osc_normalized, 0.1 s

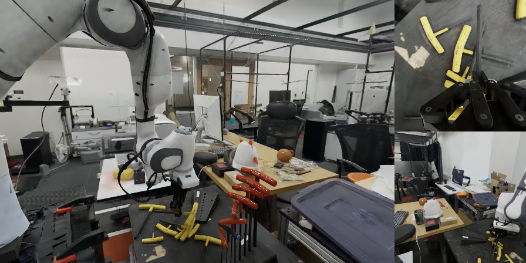R 495 35 78, -1 14 -99, 78 62 8, 8. Camera 168 -569 551, 56 80 -20, 82 -58 -1

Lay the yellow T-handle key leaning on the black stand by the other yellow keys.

[-0.065, -0.059, -0.011, 0.009, 0.025, -0.016, 1.00]
